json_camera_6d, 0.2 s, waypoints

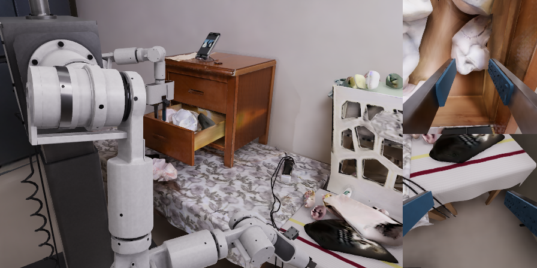R 286 354 897, 62 48 63, 54 32 -78, 94. L -200 -72 1481, -3 93 36, -63 26 -73, 42. Base. Head 23 46. Camera 778, 0 -92 -40
{"right": {"position": [0.286, 0.354, 0.897], "rotation": [0.571, -0.819, 0.061, 0.542, 0.319, -0.777], "gripper": 0.094}, "left": {"position": [-0.200, -0.072, 1.481], "rotation": [0.773, 0.251, -0.582, -0.633, 0.258, -0.730], "gripper": 0.042}, "base": [0.000, 0.000, 0.000], "head": [0.400, 0.797]}

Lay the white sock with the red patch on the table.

{"right": {"position": [0.286, 0.354, 0.897], "rotation": [0.571, -0.819, 0.060, 0.541, 0.320, -0.778], "gripper": 0.094}, "left": {"position": [-0.201, -0.061, 1.482], "rotation": [0.772, 0.250, -0.584, -0.634, 0.258, -0.729], "gripper": 0.040}, "base": [0.000, 0.000, 0.001], "head": [0.398, 0.798]}
